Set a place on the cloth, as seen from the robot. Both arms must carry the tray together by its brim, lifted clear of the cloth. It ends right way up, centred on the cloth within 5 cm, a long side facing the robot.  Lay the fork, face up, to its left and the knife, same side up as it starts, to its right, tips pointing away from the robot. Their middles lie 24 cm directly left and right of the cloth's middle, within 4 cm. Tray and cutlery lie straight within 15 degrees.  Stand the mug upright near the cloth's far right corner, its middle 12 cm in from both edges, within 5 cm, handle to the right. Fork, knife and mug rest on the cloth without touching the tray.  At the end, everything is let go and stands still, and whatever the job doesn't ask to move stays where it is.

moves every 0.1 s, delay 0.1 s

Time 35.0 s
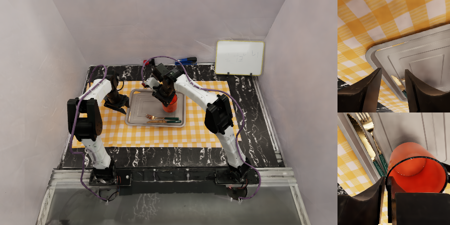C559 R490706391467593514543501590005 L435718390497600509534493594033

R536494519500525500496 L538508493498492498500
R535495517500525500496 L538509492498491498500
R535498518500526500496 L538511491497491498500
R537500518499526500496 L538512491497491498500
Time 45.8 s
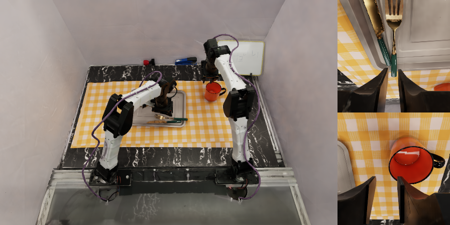C559 R548701426501593536600500497034 L496720383503600501514498599012

R501502498 L519516499499501498507
R501502498 L518518500500501498505
R501502498 L518516499
R501502498 L515517499
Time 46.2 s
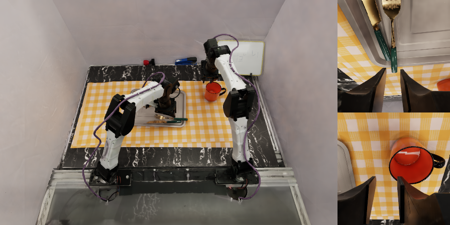C559 R548701426500593536600501497034 L500721383506600502516498599019

R501502498 L511520499
R501502498 L509523500
R501502498 L507524499
R501502498 L505523497
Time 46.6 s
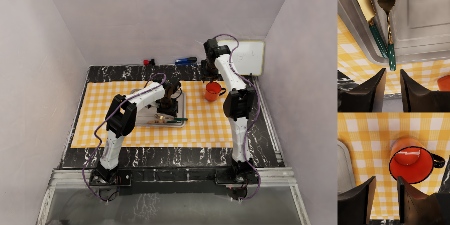C559 R548701426500593536600501497034 L503721384508600503517495598019

R501502498 L504521496
R501502498 L503520495497499502500
R501502498 L503520494497499502500
R501502499 L502518494497499502500
